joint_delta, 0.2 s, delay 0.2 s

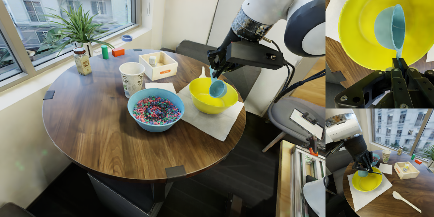R joints -4 -19 5 -139 -17 134 68, 501 -32 126, 25 -22 -94, 84 54 9, 6. Camera 413 503 404, 34 -66 -67, -84 -53 9

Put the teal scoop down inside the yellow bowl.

R480510542451406570609494
